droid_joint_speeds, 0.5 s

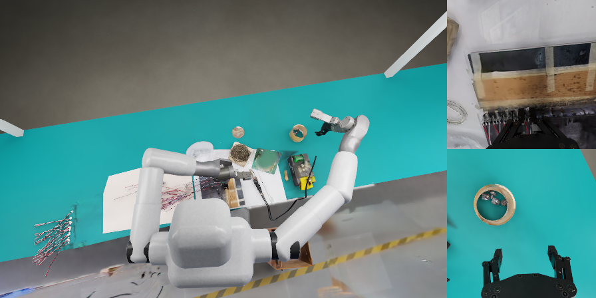R joints 83 53 -102 -25 29 -7 60, 566 -578 165, 43 10 -89, 81 -47 34, 71. L joints -93 -3 123 -91 -111 56 15, 292 -50 39, 1 0 -100, -99 -14 -1, 8. Camera 55 -49 1254, 34 0 -94, -3 -100 -1

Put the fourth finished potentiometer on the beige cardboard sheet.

[0.00, 0.00, 0.00, 0.00, 0.00, 0.00, 0.00, 0.01, 0.07, -0.01, 0.04, 0.04, 0.06, -0.04, -0.02, 0.89]
